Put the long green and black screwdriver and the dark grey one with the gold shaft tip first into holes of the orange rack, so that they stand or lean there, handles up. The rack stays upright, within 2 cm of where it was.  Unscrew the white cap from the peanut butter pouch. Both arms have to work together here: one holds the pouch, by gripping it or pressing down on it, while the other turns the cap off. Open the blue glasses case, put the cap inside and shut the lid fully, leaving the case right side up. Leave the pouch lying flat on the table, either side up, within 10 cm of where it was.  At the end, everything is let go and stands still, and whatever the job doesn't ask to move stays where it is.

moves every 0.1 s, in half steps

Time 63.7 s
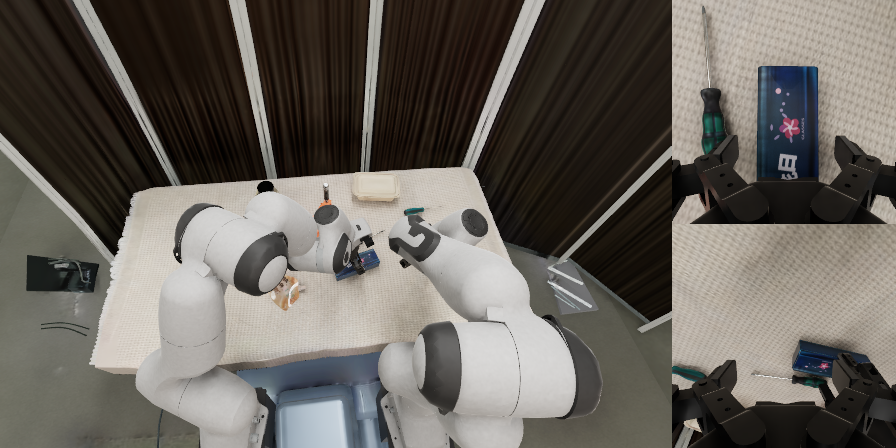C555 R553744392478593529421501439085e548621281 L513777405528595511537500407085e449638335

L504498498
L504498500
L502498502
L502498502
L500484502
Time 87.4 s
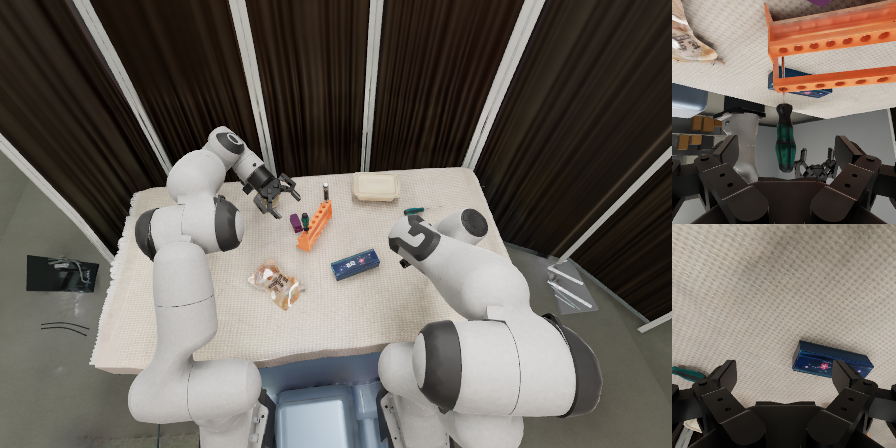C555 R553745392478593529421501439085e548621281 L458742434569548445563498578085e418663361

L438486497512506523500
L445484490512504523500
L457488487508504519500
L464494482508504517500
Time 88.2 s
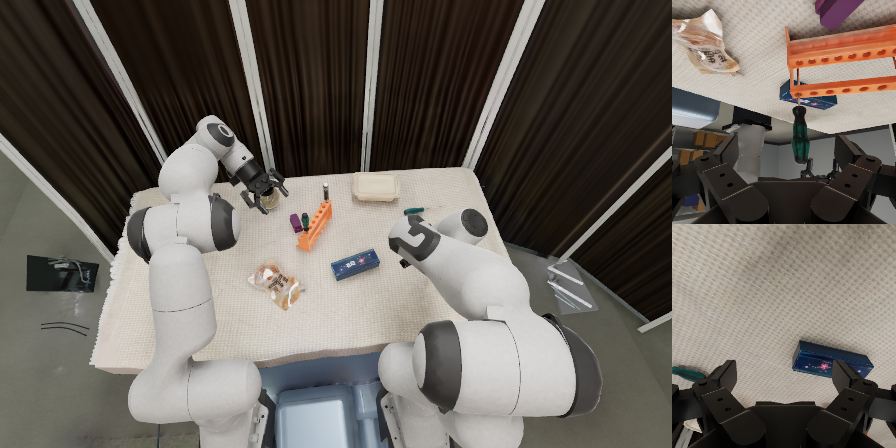C555 R553745392478593529421501439085e548621281 L449738434564557448563500577085e417658358

L471504471511504513500
L471504471511506513500
L475506473511506513500
L481508476509506511500
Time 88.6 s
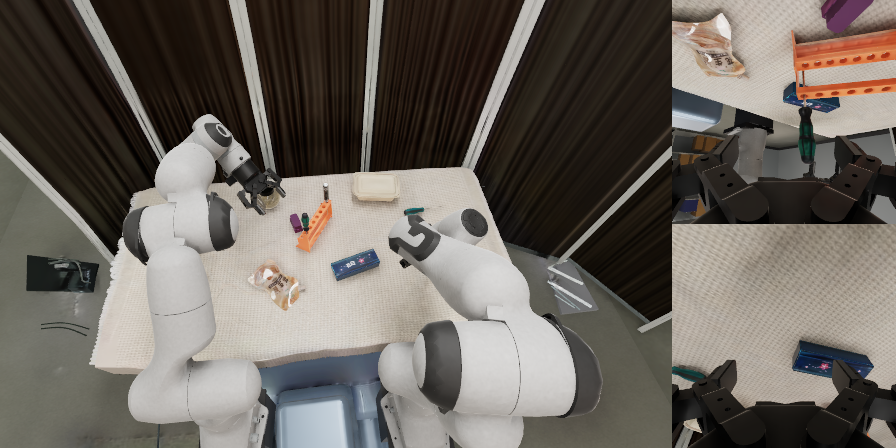C555 R553745392478593529421501439085e548621281 L446737433563559449563500578085e417655356

L484510480507506509500
L486512480507506509500
L486512482507506509500
L486512482507506509500
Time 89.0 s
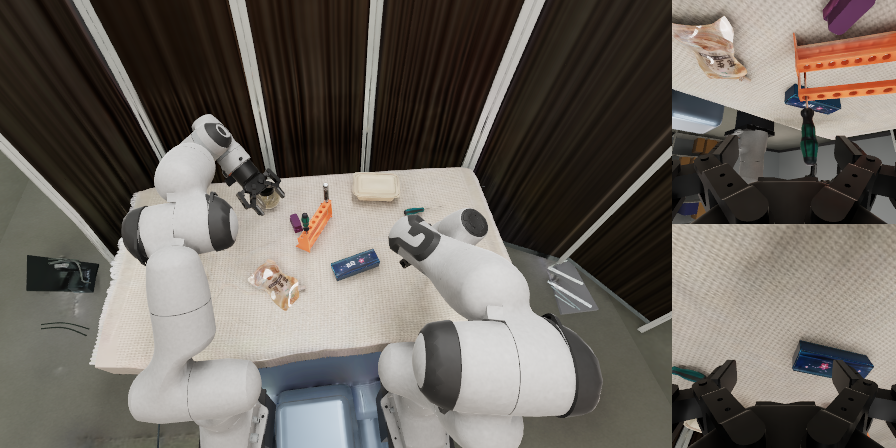C555 R553745392478593529421501439085e548621281 L445737432561560449564500577085e418654356

L490508483505504507500
L496504485504502504500
L499504488
L501504494
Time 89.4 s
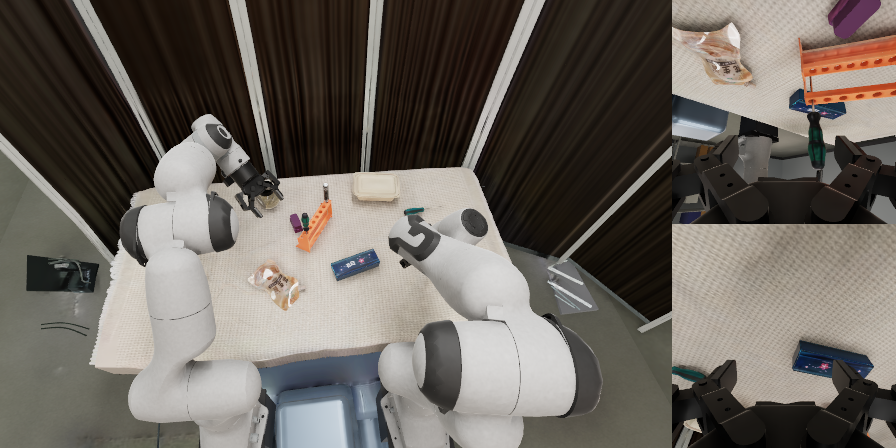C555 R553745392478593529421501439085e548621281 L445737430559563450565500576085e419651354

L500504498
L500504502
L500504504
L499502506
L499502506
L499502506
L499502506
L499502506
L499502506
L499502506
L499502506
L499500506
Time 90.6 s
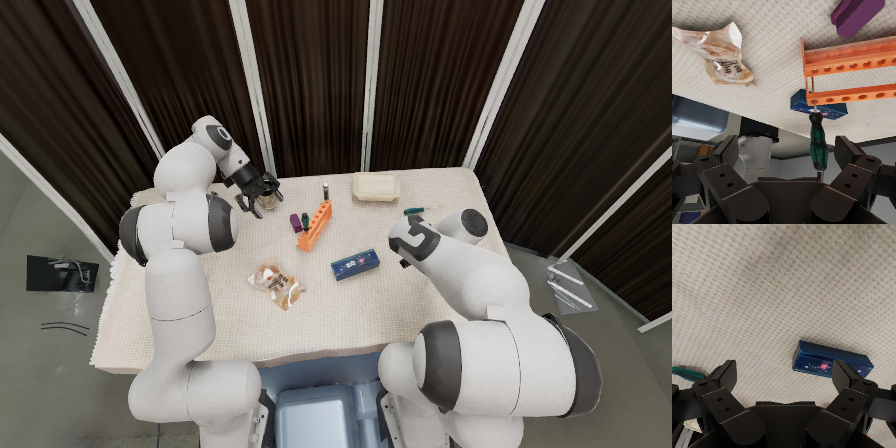C555 R553745392478593529421501439085e548621281 L445738430559563450565500576085e419651353

L499500506
L500498504
hold
hold
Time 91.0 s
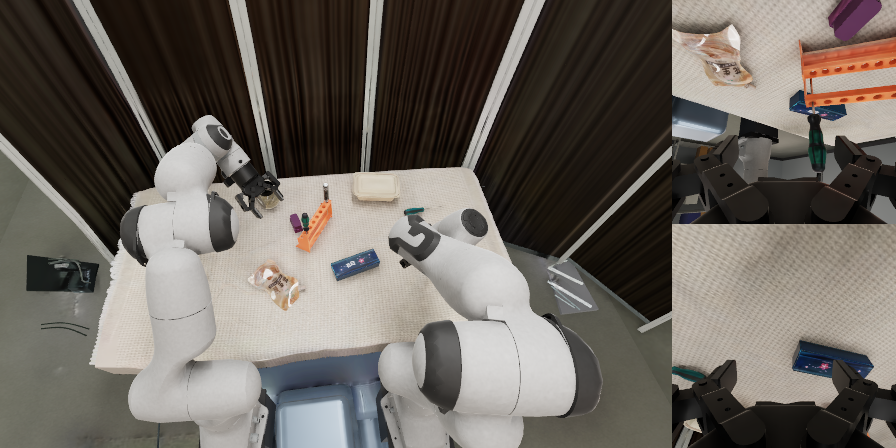C555 R553745392478593529421501439085e548621281 L445738430559563450565500576085e419652354

hold
hold
hold
hold
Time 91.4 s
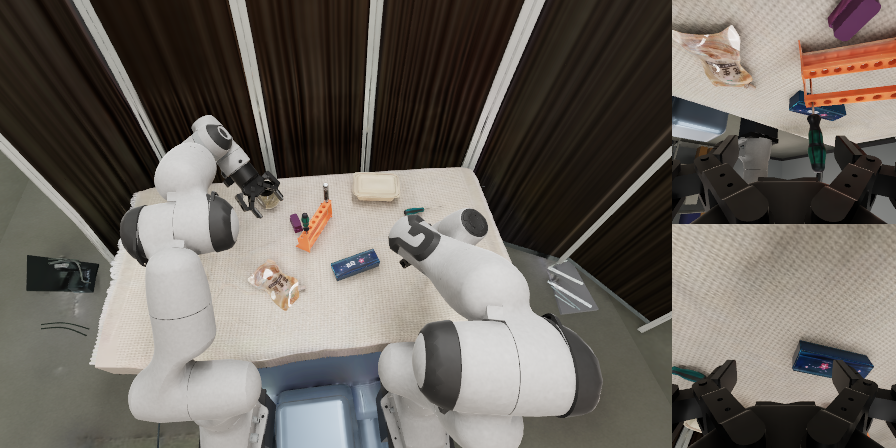C555 R553745392478593529421501439085e548621281 L444738430559563450565500576085e419652354

done
